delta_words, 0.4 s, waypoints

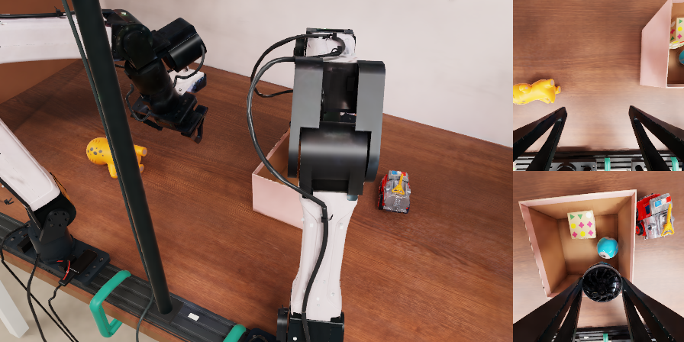R 126 560 681, 12 98 18, 85 -1 -52, 50. L -150 543 731, 16 94 31, 89 0 -46, 85. Camera 717, 0 66 75, 100 0 0

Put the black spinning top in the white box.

R left 31 down 26 away 37 tipaway 2 ccw 2 close 41 L right 0 tipaway 0
